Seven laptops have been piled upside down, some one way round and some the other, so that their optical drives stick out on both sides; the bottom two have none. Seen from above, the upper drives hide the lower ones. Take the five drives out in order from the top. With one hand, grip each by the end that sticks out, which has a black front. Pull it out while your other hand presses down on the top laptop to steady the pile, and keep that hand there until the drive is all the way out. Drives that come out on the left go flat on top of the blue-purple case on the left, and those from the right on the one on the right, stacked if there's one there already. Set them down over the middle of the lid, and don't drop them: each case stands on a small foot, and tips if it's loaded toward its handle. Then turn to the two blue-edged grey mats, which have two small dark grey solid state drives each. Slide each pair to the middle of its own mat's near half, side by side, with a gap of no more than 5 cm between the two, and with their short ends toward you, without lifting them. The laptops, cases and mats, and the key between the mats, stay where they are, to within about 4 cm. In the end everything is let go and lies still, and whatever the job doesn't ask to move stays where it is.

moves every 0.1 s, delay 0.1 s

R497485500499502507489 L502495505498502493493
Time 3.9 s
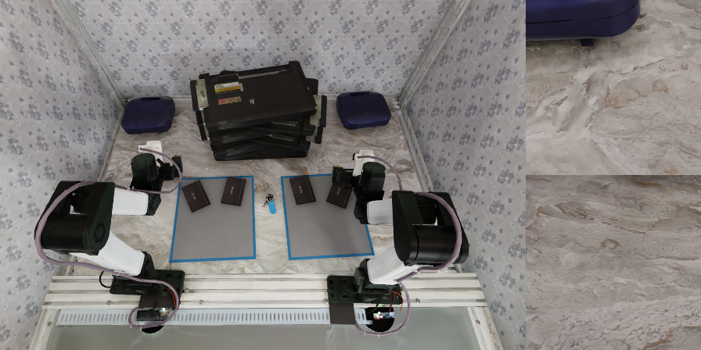C560 R570703373506548588600496496093 L408699382485544588599509513093

R494471500499504513489 L505490510497504486493
R494468502500504513494 L505487512498504486500
R491457505502504516489 L507475518500505483492
R488460503499505519489 L510471520501507480492
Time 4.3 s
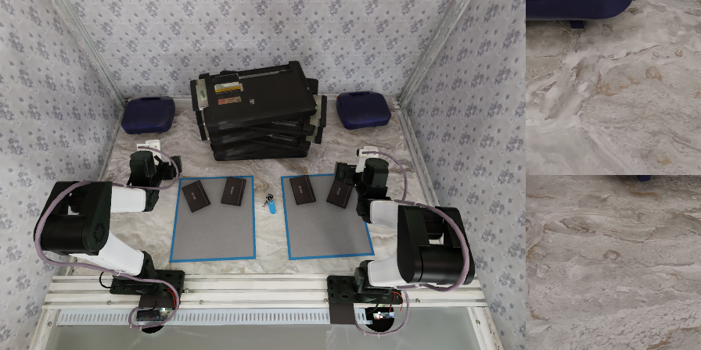C560 R569698372506549587600502493083 L408701382489550586599503511087

R489470500498503517494 L509474517501506483500
R487465500498504518488 L510473516500506481492
R486464498497504520488 L511474516499507479492
R487468499497503517494 L509473515500506482500
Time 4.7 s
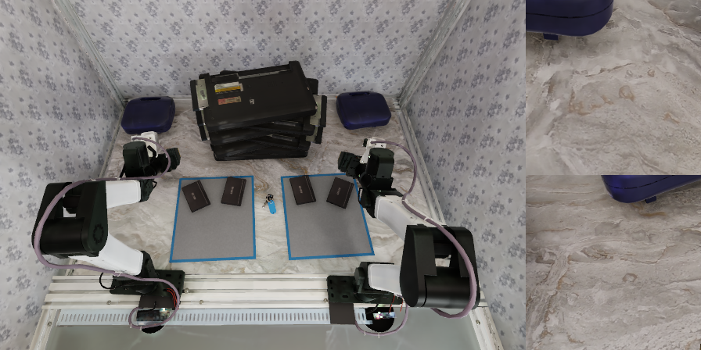C560 R568687373502550586597518486065 L410697387502554584599485507074

R486460500499503519488 L509471517500507481492
R486459498498504521488 L512474516498508479493
R487466498499503517494 L509477514499506482500
R486459498500504518489 L510478515498507480492
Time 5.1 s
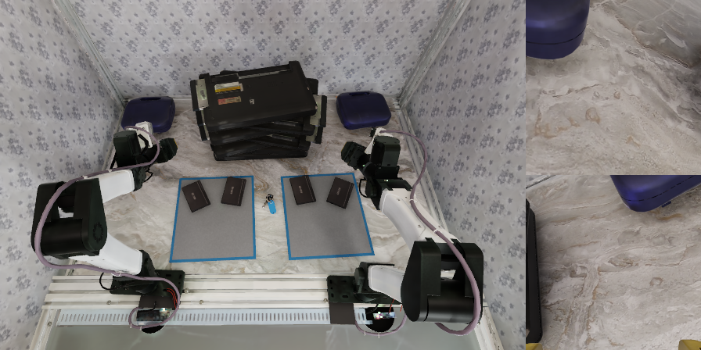C560 R566677374498552585592534481051 L411691391515553584595468503065

R485457497499504520489 L512483514496508478492
R486462498499503517494 L509486512496507482500
R486456498500503518488 L510482513497507481494
R484455496499504520488 L511480514496508478494
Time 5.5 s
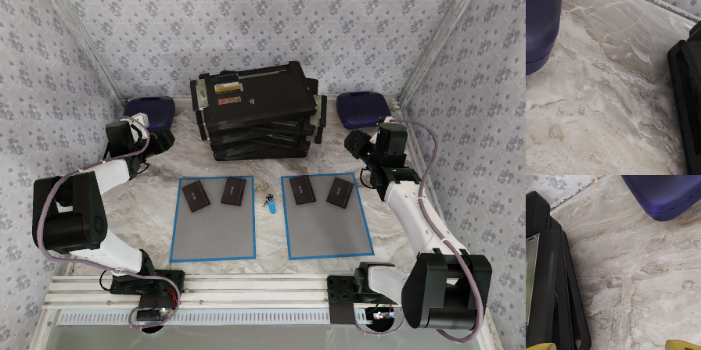C560 R564668375495552585585546476040 L413688395526552581589454500058

R486463496500503517494 L509481513497506482500
R483460500500504519490 L509479514497507480494
R480461502498505521490 L511478514496508478494
R474457512498506523488 L511476517496509475492
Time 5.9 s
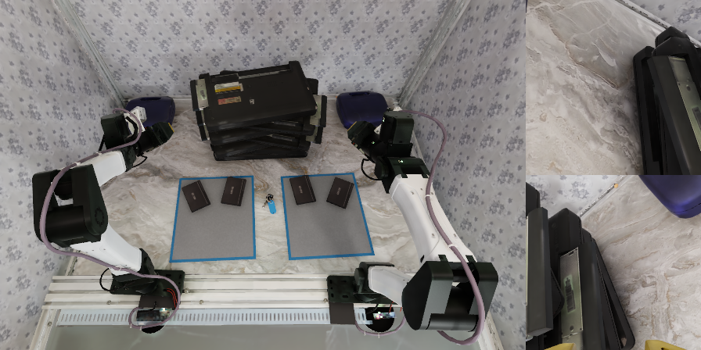C560 R561657375491552585574560471022 L415684399540549577578438498048

R471460520497506523493 L511475517496509474495
R477479515495505518500 L510479511497508480500
R478491517493506516500 L510480510497508481500
R476494522493506515500 L510479510497508481500
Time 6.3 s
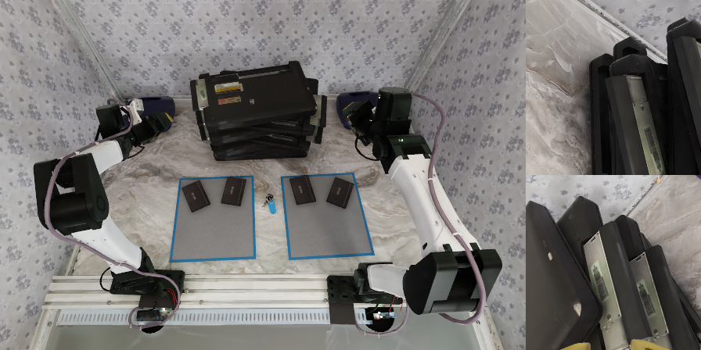C560 R553646381484551585560573467014 L418679404554542573564423497042

R474491527495506514500 L508479512497507481500
R475492531496507512500 L508478512497507481495
R477493531496509511500 L508476513497507481495
R478493532496509510500 L507475514499507482500
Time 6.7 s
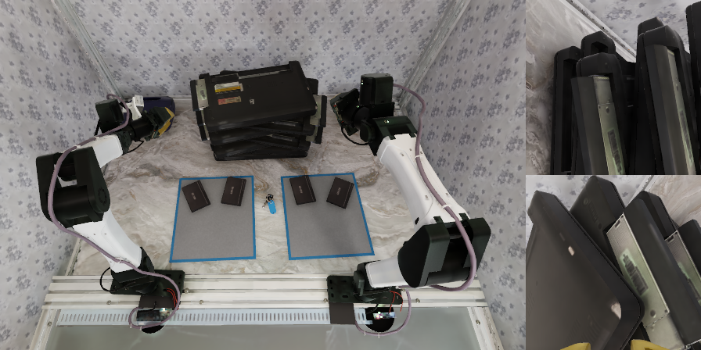C560 R544646390480555581549578460014 L420677407564536568550413499039

R477495533495508510500 L507473515500507481500
R477496533495508510500 L507473514500508481500
R478497531495508509500 L506472514501508482500
R476498531495508509500 L507471514501508482500
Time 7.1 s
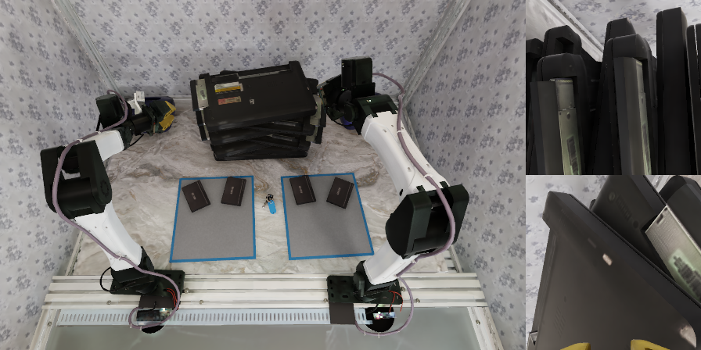C560 R537646400478556580540580455014 L422674410571528564536407501038

R476499531495508509500 L507471514501507482500
R478499529495508508500 L507472513502507483500
R486501519495507506500 L505476510503506487500
R489502515495506505500 L506476508503506489500
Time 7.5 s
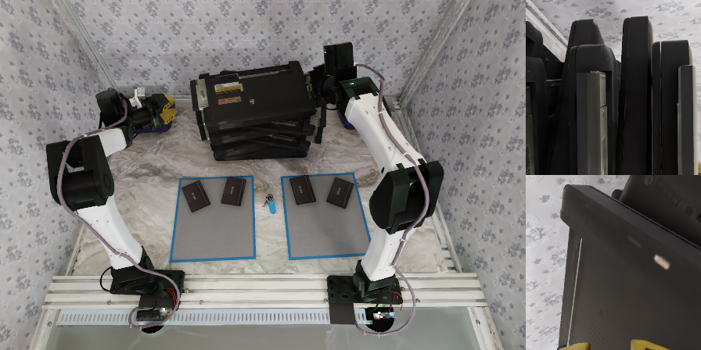C560 R527646411476558578529581449014 L424670414578516561517402504038

R490501513496506504500 L506477508503506491500
R489500515497505503500 L506478508504506492500
R489503512497504503500 L504481507504505493500
R491503509497504502500 L504484506503505494500
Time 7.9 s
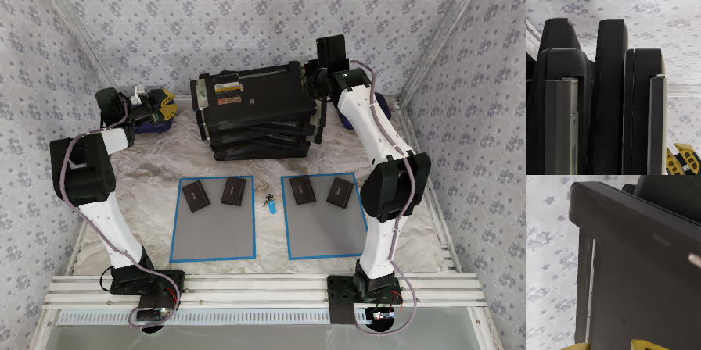C560 R524645416476559577523581446014 L425667416580509559508400505038

R493503508497503501500 L504485505503505495500
R493502508497503501500 L504485505504504496500
R493502508497503501500 L505486505504504496500
R493504507497503501500 L505487505504504497500
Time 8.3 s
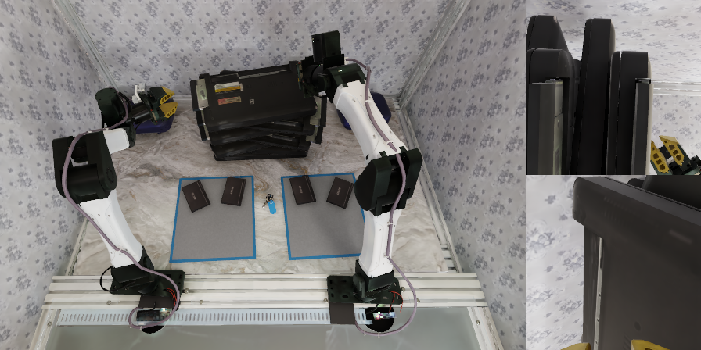C560 R522645419476559577519581444014 L425665417581505558502400505038

R493504505497503501500 L505488505503504497500
R495505502498502500500 L505489503504504499500
R496504501 L504490503504503499500
R498503501 L504491503504503500500
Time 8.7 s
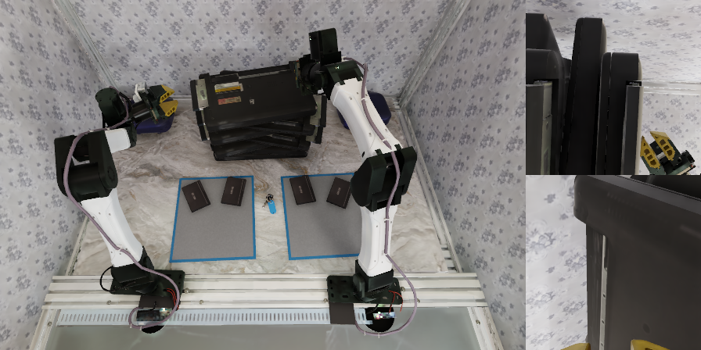C560 R521646421475560576517580443014 L425664418582502557499400505038

R498503501 L504492503504503500500
R498503501 L503493503504503501500
R498503501 L503495502503502501500
R498502501 L502497500
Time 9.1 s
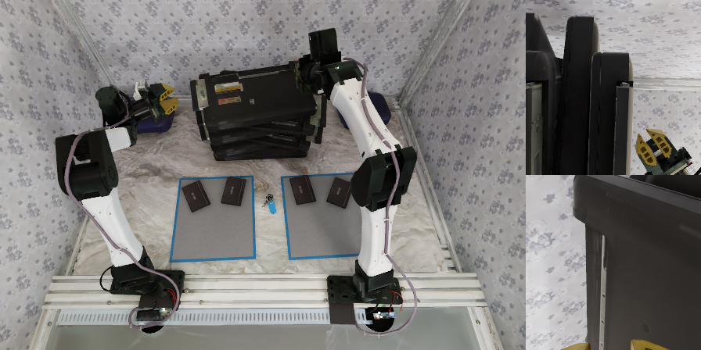C560 R521646421476560576517580442014 L426663418583501556499400503038

R498502501
R500500500
hold
hold
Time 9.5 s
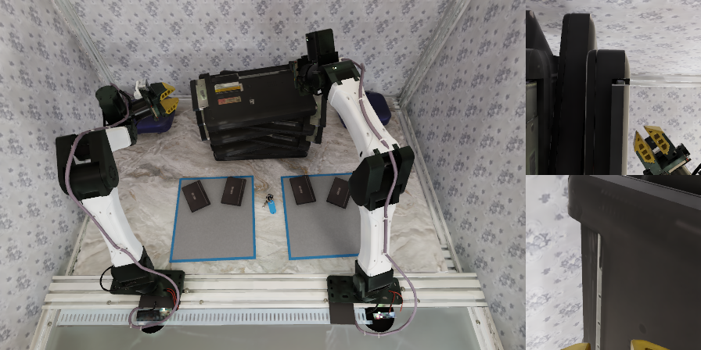C560 R520647421477561576518579442014 L426662418583501555499400503038

hold
hold
hold
hold
R500510497499500500500 L504499506500496500500
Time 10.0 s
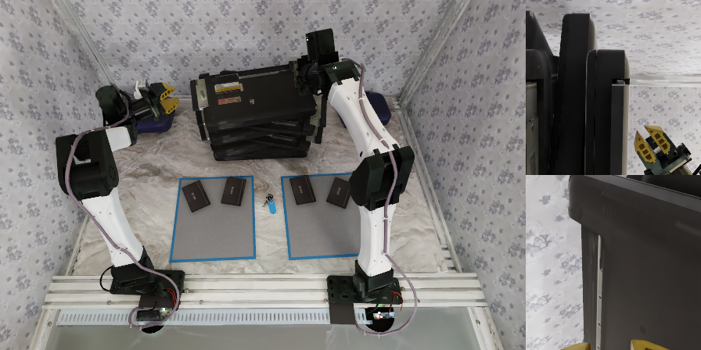C560 R520647421477561576518579442014 L426662418583501555499400502038

R499520493497500499500 L508498512500493500500
R499524493 L519498512500493500500
R499515495 L525498511499494500500
R498500498505499502500 L527499506499497499500
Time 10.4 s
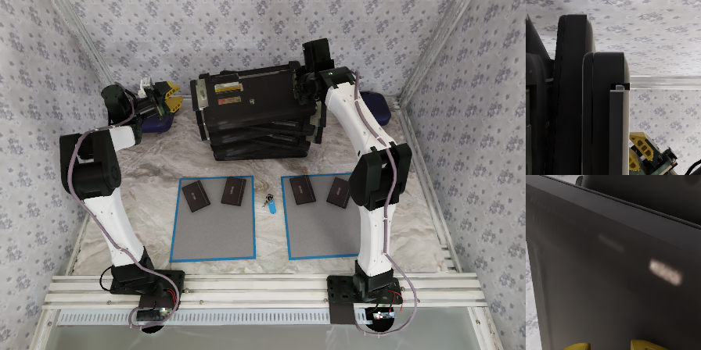C560 R520656420479567572519575436013 L431662420583500556500400501038

R499504498504499502500 L527499502499500499500
R500513495501499501500 L521499500499500499500
R500522493498499500500 L515499500498500500500
R501531490494499498500 L507499501
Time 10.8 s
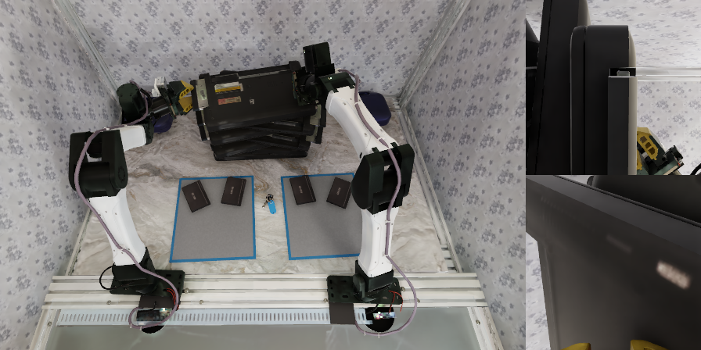C560 R520656420478563574518578440013 L440662420584500554500400501038

R502537488491499497500 L501499502
R502542486488499497500 L497498503499497499500
R503546485486500496500 L497498503499497499500
R503550484485500496500 L497498503499497499500
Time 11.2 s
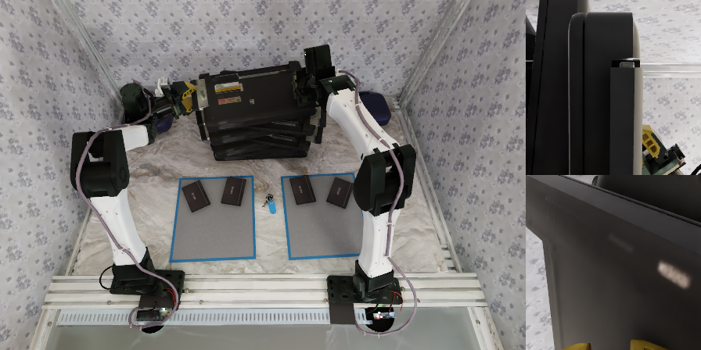C560 R520656420477561576518579442013 L443662419585501552500400501038

R503552483484499496500 L497498502
R503555482483499495500 L498498501
R503558481482499495500 L498499500
R504560480481499495500 L499499500
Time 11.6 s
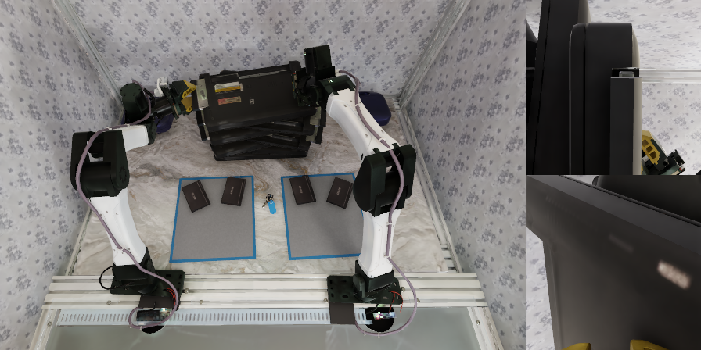C560 R520656420477561576518579442013 L442662420584501554500400501038

R504562480480499495500
R504562480480499495500
R504561480481499495500
R504561480481499495500 L500499499500500500463
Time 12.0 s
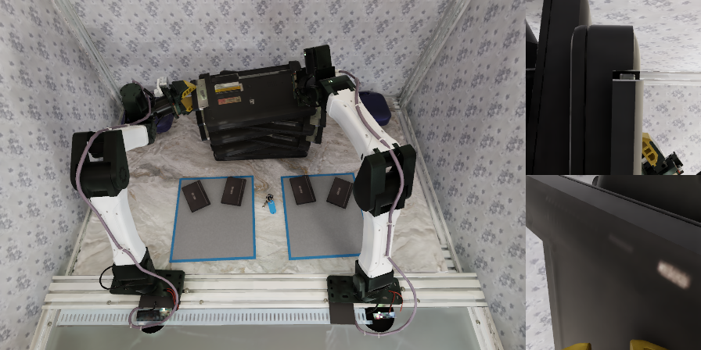C560 R520656420477561576518579442013 L442662420584501555499400502038

R504561480481499495500 L500499499500500500463
R504561480481499495500 L500501499499500501486
R504561480481499495500 L500504499498500500490
R504561480481499495500 L500504499498500500490
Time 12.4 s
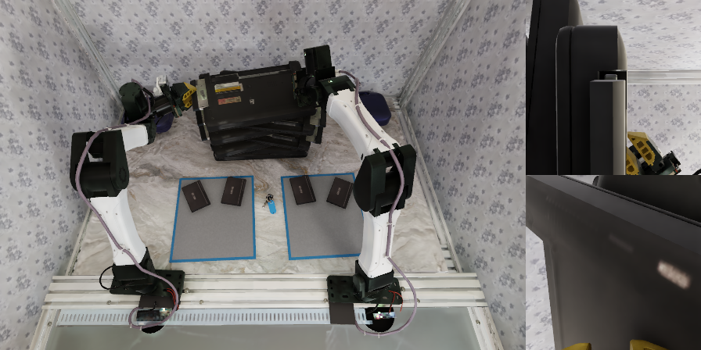C560 R520656420477560576518580442013 L442661420584500555499400500011

R504561480480499495500 L500504499498500500490
R504561480480499495500 L500504499
R504561480480499495500 L500504499
R504561480480499495500 L500504499
R504561480480499495500 L500504499
R504561480480499495500 L500504499
R504561480480499495500 L500504499
R504561480480499495500 L500504499
R504561480480499495500 L500504499
R504561480480499495500 L500504499
R504561480480499495500 L500504499
R504561480480499495500 L501504499
R504561480480499495500 L492502498
R504561480480499495500 L483500497
R504561480480499495500 L470500495
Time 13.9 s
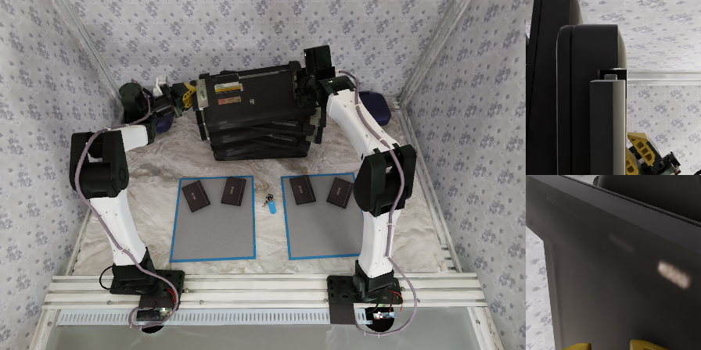C560 R520656420477560576517580442013 L442661420583500555499400501011

R504561480480499495500 L457501492
R504561480480499495500 L457501493
R504561480480499495500 L457501492
R504561480480499495500 L458500492
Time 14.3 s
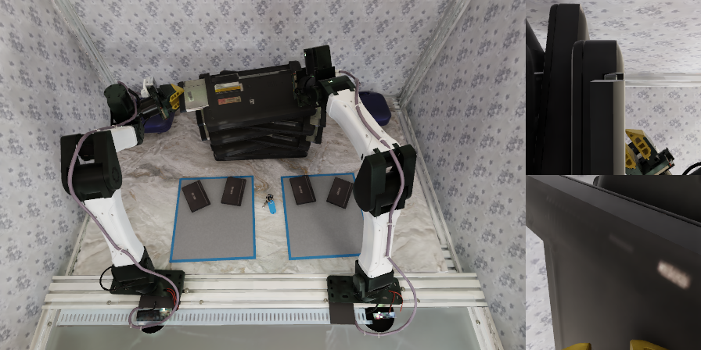C560 R520656420477560576517580442013 L431661418583500556500400501011

R504561480480499495500 L463500493
R504561480480499495500 L458500493
R504561480480499495500 L456500493
R504561480480499495500 L460500494
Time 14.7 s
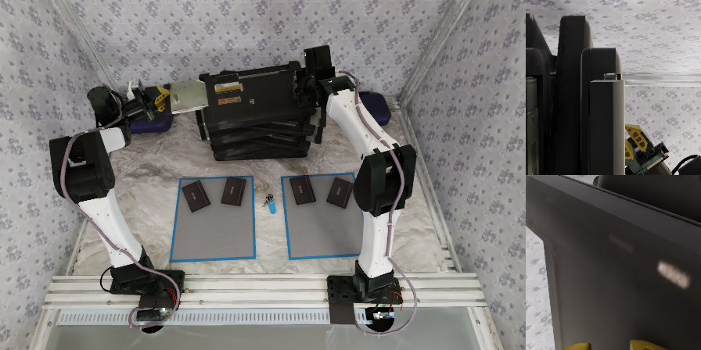C560 R520656420477560576518580442013 L420661416583500556500400502011

R504561480480499495500 L457500495500497500490
R504561480480499495500 L456500497501494500490
R504561480480499495500 L465499498503495501490
R504561480480499495500 L472499500504489502490
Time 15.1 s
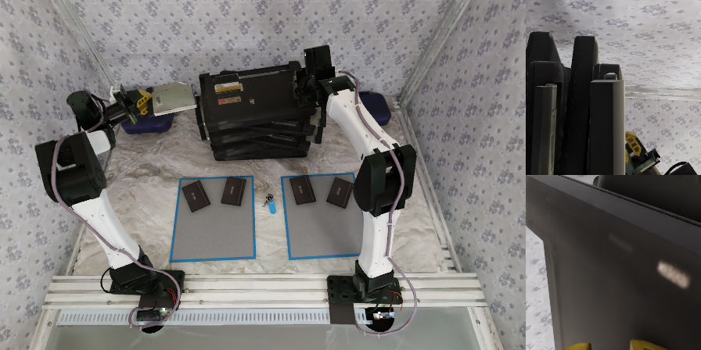C560 R520656420477560576518580442013 L407662414580501561497400506011

R504561480480499495500 L478500502505484502490
R504561480480499495500 L481499505505479503490
R504561480480499495500 L479487508509475505490
R504561480480499495500 L477474511513472508490
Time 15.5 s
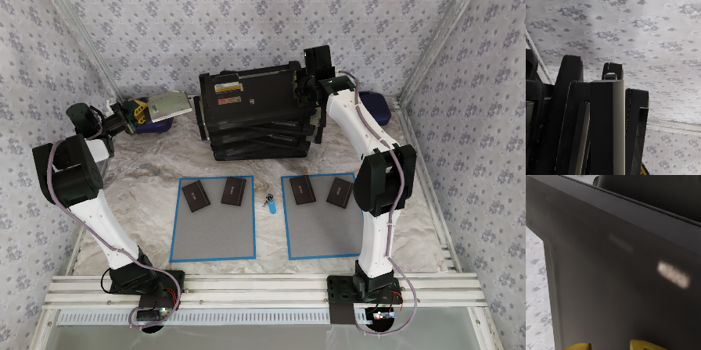C560 R520656420478560576518580442013 L401671413570506571493401515011

R504561480480499495500 L477468512515471509490
R503546482483499496500 L479467512516473510490
R503531484485499496500 L481467512516476510490
R502517486487499497500 L484465512516479510490
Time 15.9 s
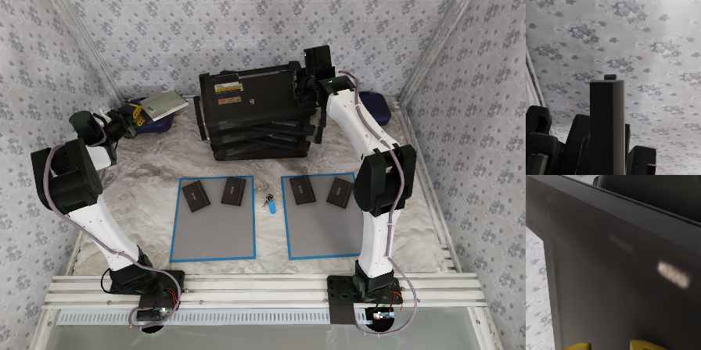C560 R520656420478561576518579442013 L395675414549511587492402517011

R501503489490499498500 L485462511517480509490
R500488493495499499500 L485460510517480509490
R499474497499499500500 L485458510518480509490
R508468496504497503500 L484457510518479509490
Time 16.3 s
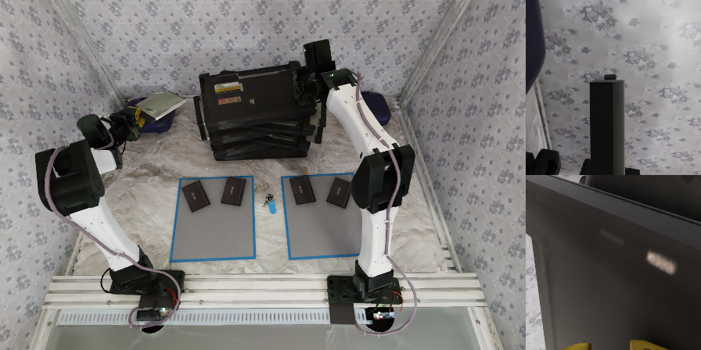C560 R521653418479565573519576437013 L392678415532515594492402519011

R518470493507495504500 L483455510518478510490
R521481490505494504500 L484454509518480509490
R531473488510491506509 L483452509519481509490
R536461487516488508509 L483451509519481509490
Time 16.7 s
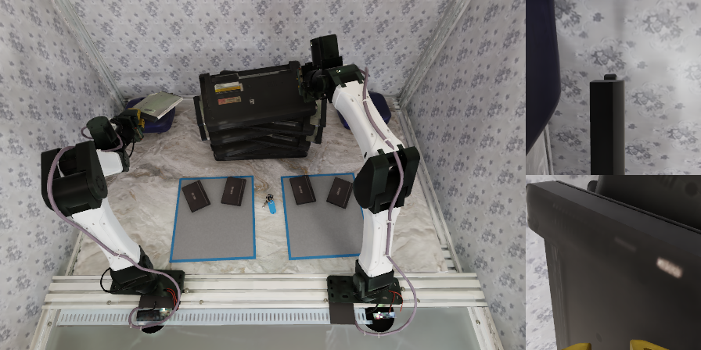C560 R525652417477566572518576437015 L390681416514518597493402519011

R538458484519486508505 L483451509519480509490
R537457485522484509508 L484452509519480508490
R533459486523482509508 L484452508519480508490
R529463485522481508500 L483453508518480507490
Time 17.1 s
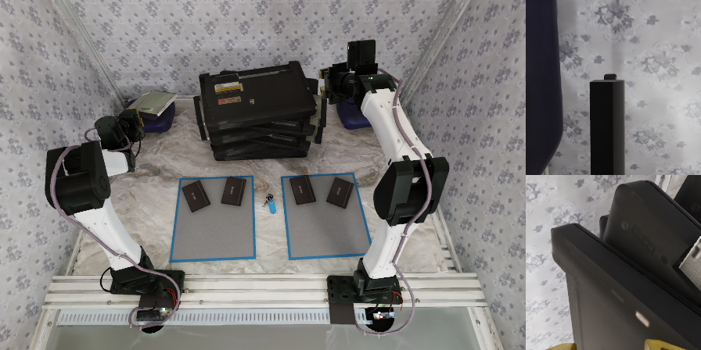C560 R540648414468557575514582444026 L387681417496518598494402518011

R528470484524480508505 L481458508517477507490
R527476481526478509505 L480462508516475507490
R515477483523480507500 L483463508516480506490
R508485485525480506500 L483473509512482505490
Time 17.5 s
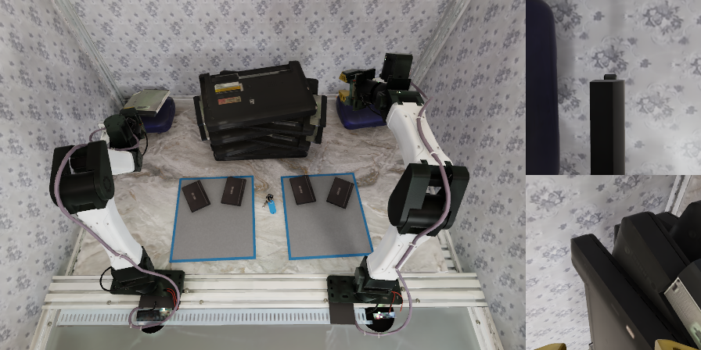C560 R553648411457546577510588453032 L384681418479518596496402517011

R501492486528478507500 L483483510509483505490
R497494486524481505500 L486483511509487504490
R496499488524483505500 L491485513508492503490
R495503493524484504500 L493486513507495502490
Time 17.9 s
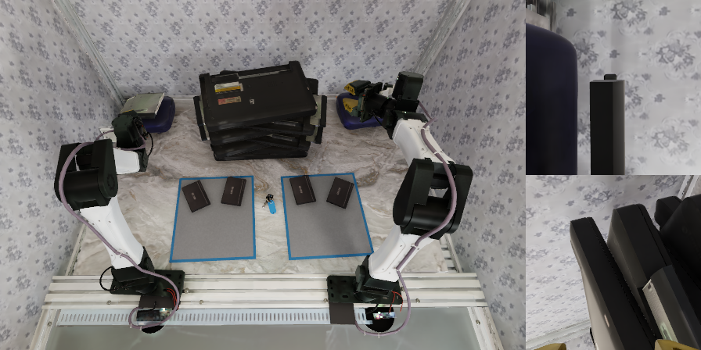C560 R557655409443532576507593465032 L381685417464520591496402520011

R493517493521484505500 L494487514506497502490
R495517494515487505500 L496485514507498502490
R496514493514489504500 L497484515507499502490
R497506492515490503500 L497484515507499502490
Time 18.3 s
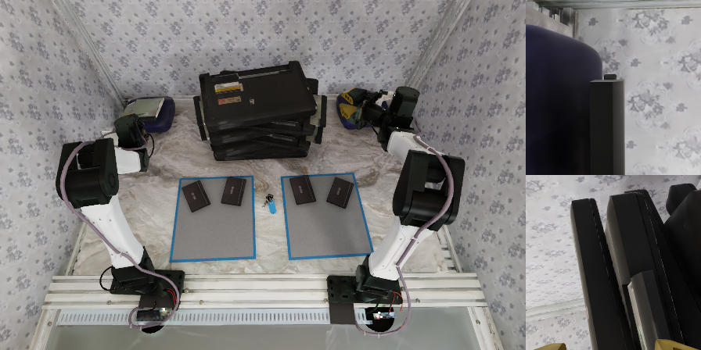C560 R556662409434517573504598480032 L380689416462525589495403525011

R497506491514491503500 L497487515506499502490
R498509490511492503500 L497489514506499502490
R499509490509493502500 L497491514505499502490
R499506490508493501500 L497492513505499501490
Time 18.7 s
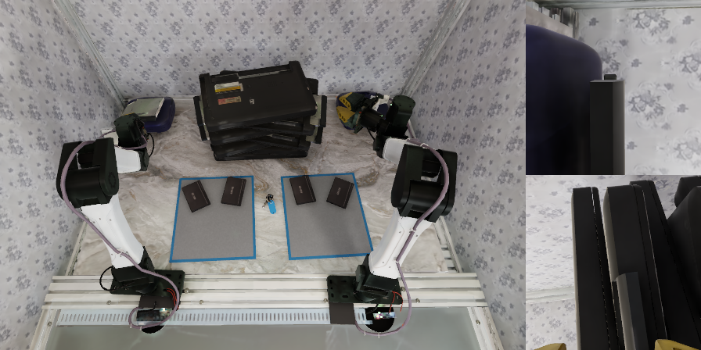C560 R555666409430508571501599489032 L380689417462525589495403525011

R500505490508494501500 L497493512504499501490
R500507489507494501500 L497495512504499501490
R501510489505494501500 L498496512503499501490
R501510489504494501500 L498497512503499501490
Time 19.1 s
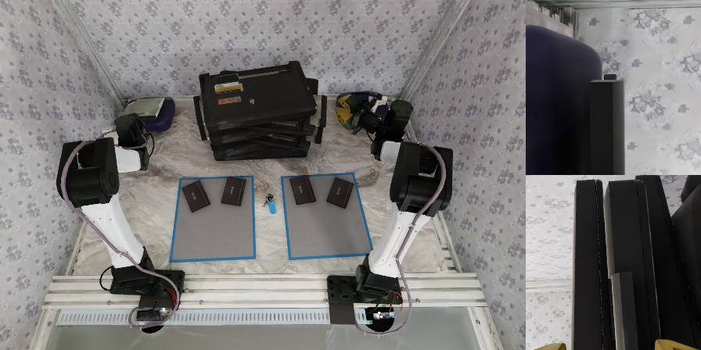C560 R554667409427504569500600494032 L380689417462525589495403525011

R501507489504495501500 L498497511503499501490
R501505489503496500500 L498497511503499501490
R501504489503497500500 L498497510503499501490
R501504489502497500500 L498497510503499501490
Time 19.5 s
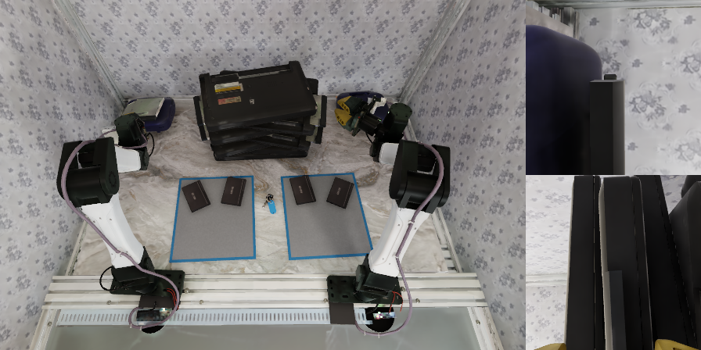C560 R554668409426501568499600496032 L380689417462525589495403526011

R501505489502497500500 L498497510503499501490
R501505490501497499500 L498496509503499501490
R501504492 L498495505503499501490
R501502495 L499495503
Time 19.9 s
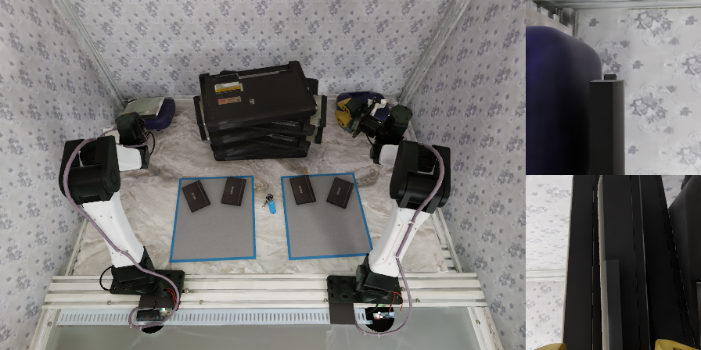C560 R555669408425501566498600497032 L380690419461525589495403525011

R500500497 L499495502
L500495502
L500495502
L500495502
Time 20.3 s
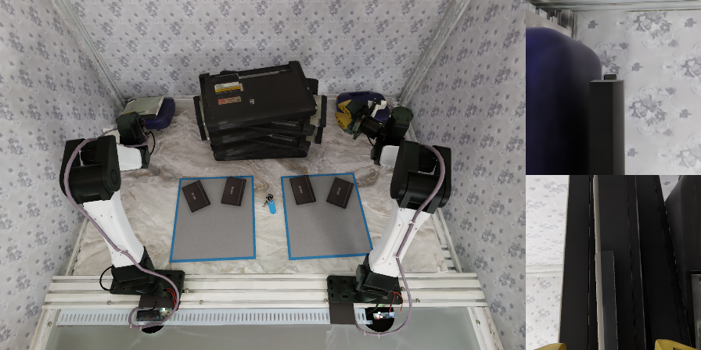C560 R555670407424501565498600497032 L380690419460524588496403525011

L500495502
L500495501
L500495501
L500495501
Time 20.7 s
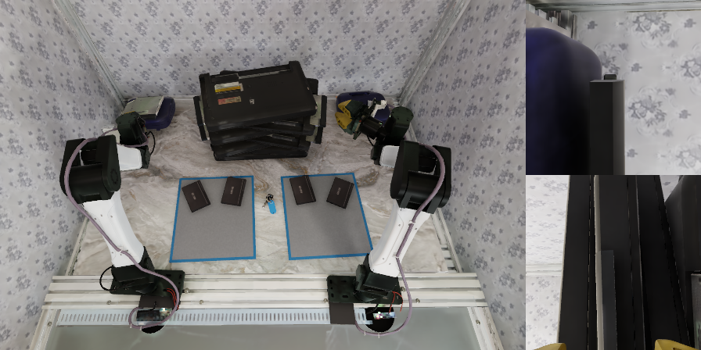C560 R555670407424501565499600498032 L379690419460524588496403525011

L500495501
L500495501
L501495501
L500496501
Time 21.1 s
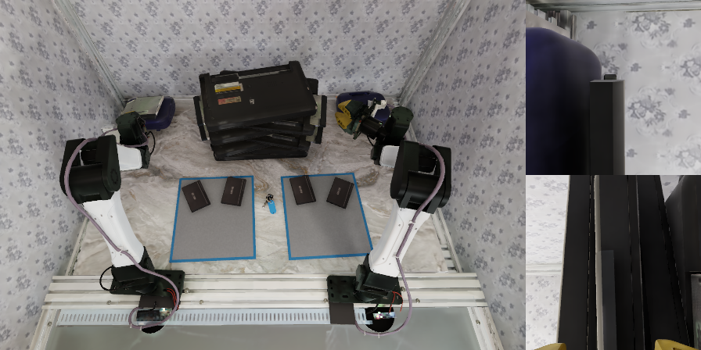C560 R555670407424501565499600498032 L379690419460524589496403524011

L500497501
L500497501
L501497501
L501498500
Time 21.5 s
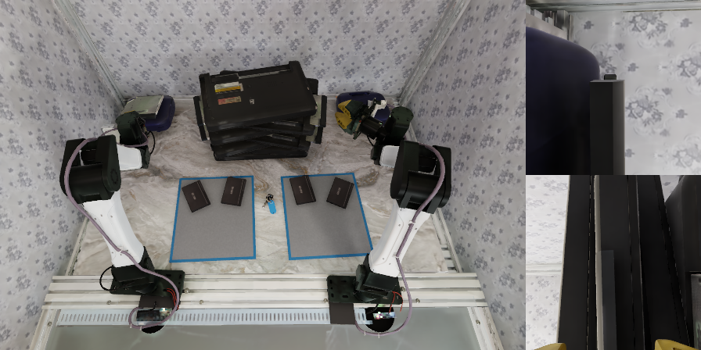C560 R555670407424501565499600498032 L379689420460523589496403524011

hold
hold
L500498500495500497514
L501498501489500495508
L500499500483500492514
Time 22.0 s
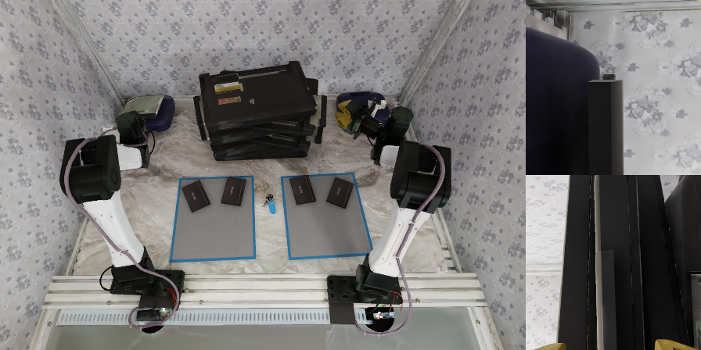C560 R555670407424501565499600498032 L379689420460525588496403525017

L501501496479500490506
L501502493477500489514
L502504492475500488510
L502506491475500488517
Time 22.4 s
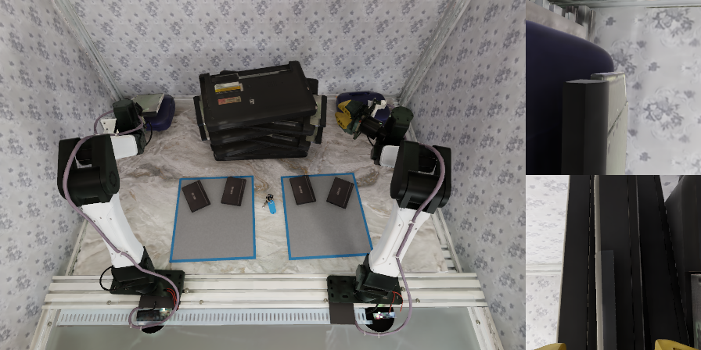C560 R555670407424501565499600498032 L380688423462540583490409540033

L501506488475499488513
L500510484476499489519
L499515481477498489513
L501522474480498491512
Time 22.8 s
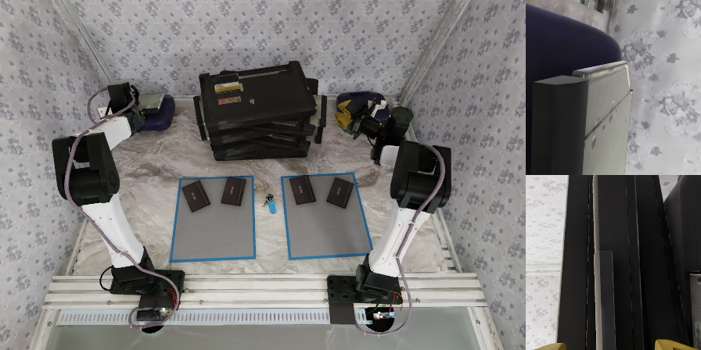C560 R555670407424501565499600497032 L381684426467556576484417554057

L503527470483498492506
L508530459488498494500
L512526451493498496500
L516521444496498497500
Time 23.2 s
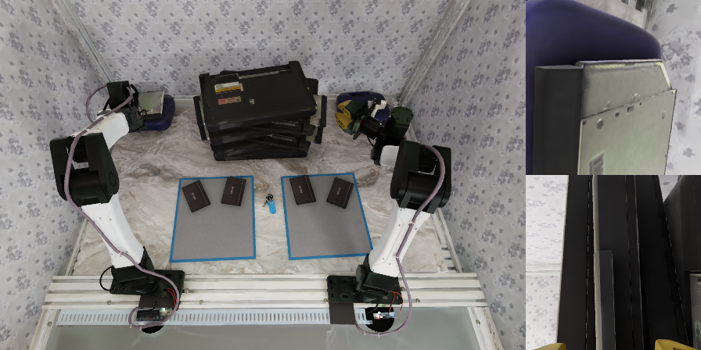C560 R555670407424501565499600497032 L382690419470566569481425564066

L522490463503501498491
L529467483507505499491
L533457494509507499495
L525470493505506499500
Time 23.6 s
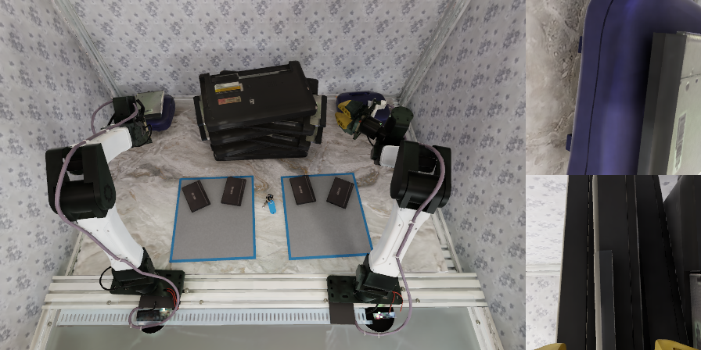C560 R555670407424501565499600497032 L388692409472568568481427566058

L525476489502507498490
L527479487501508498490
L533474486501510498495
L528478486500508499500
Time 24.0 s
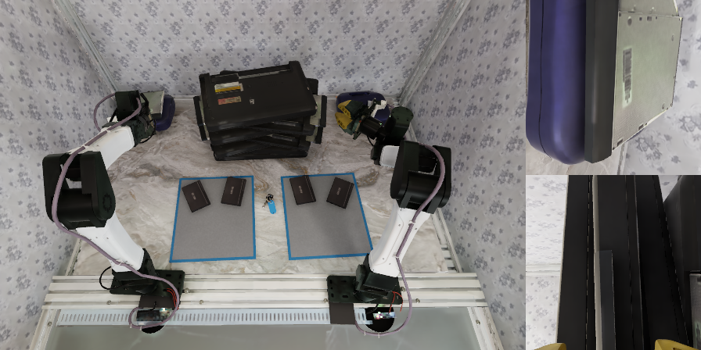C560 R555670407424501565499600497032 L397680411478562576486421560048

L528478486499509499490
L528478486498509499490
L533472486499511499495
L527472488500509499500
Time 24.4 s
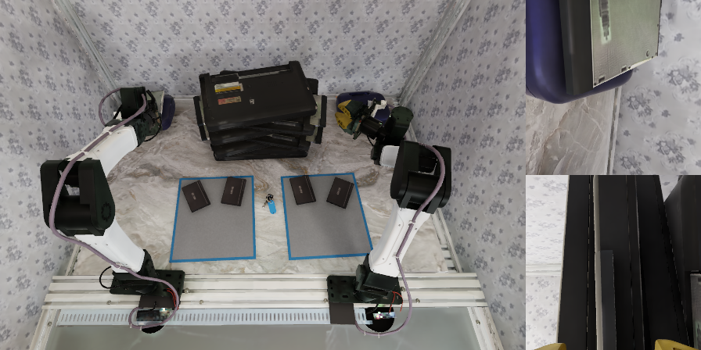C560 R555670407424501565499600498032 L406675410486560578491420560039

L527469488501509499490
L528469488501509499490
L533467487501511499495
L526472487500509499500
